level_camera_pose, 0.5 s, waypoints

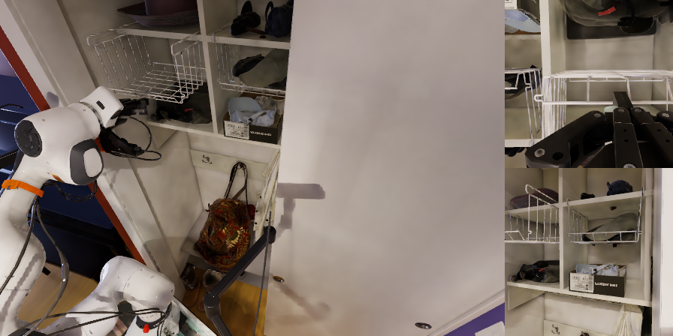R -337 344 701, 27 23 93, -96 -1 28, 0. Camera 575, 0 66 75, 100 0 0
R416586425527523593404499528000

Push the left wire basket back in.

R415584427530521593405501530000
